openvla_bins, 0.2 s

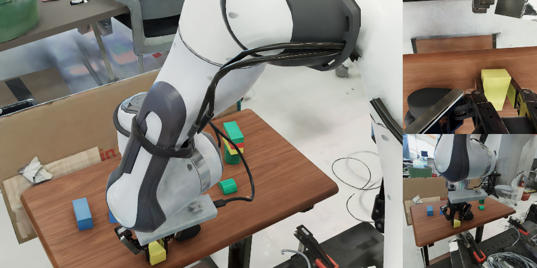R -87 218 1044, 0 78 62, -88 30 -37, 29. Camera 839, 0 -78 -62

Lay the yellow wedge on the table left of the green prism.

128 112 114 127 128 128 0
